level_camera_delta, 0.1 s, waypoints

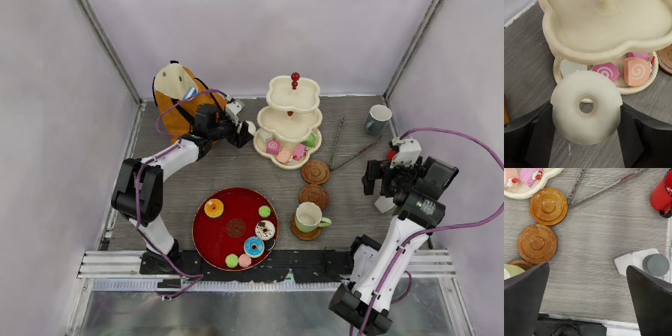R 337 709 371, -6 58 82, 100 -1 8, 84. L -54 789 616, 75 36 55, 60 -3 -80, 60. Camera 963, -4 86 50, 100 4 0

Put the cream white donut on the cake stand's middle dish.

R500501500499500501501 L524463553510516492493
